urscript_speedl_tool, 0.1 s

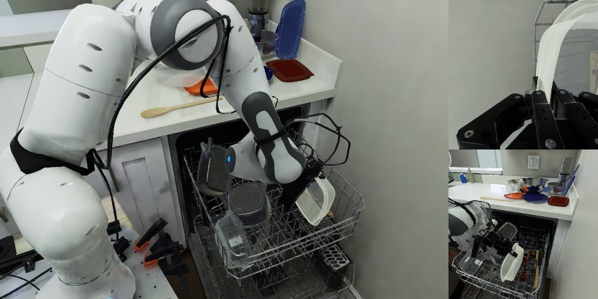R 296 662 651, 84 47 27, -44 88 -16, 9. Camera 547, -1 64 77, 100 1 0

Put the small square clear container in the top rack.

speedl(in_tool([0.002, 0.082, 0.027, 0.00, 0.00, 0.00]), a=5)
rq_move(255)
